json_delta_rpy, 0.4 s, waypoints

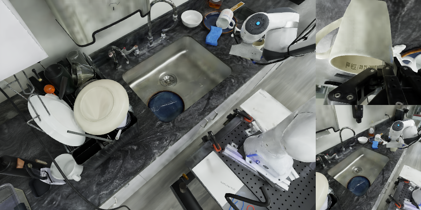R 432 -316 133, 24 -66 -71, 89 44 -11, 9. Camera 156 494 774, 36 -28 -89, -62 -79 0

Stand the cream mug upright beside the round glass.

{"arm": {"position": {"x": 15.8, "y": -1.8, "z": -10.8}, "rotation": {"roll": 0.0, "pitch": -2.2, "yaw": 2.7}, "grip": 0.00}}
